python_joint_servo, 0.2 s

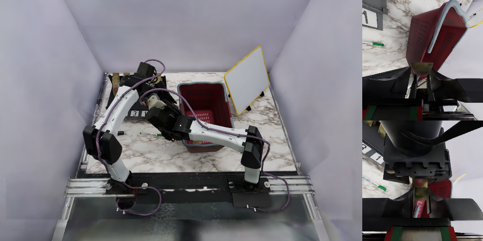R joints 69 109 98 -30 56 -7, 299 72 253, 92 9 -38, 33 -71 62, 31. L joints -20 97 98 -61 25 -52, 329 86 246, 27 -54 -80, 35 -72 60, 55. Camera -170 39 957, 50 -1 -87, -1 -100 0
right.servo_j([1.205, 1.894, 1.717, -0.531, 0.981, -0.117])
right.gripper.move(0.031)
left.servo_j([-0.345, 1.701, 1.704, -1.066, 0.433, -0.915])
left.gripper.move(0.055)

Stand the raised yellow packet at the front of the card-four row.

right.gripper.move(0.026)
left.servo_j([-0.348, 1.679, 1.699, -1.045, 0.412, -0.930])
left.gripper.move(0.046)
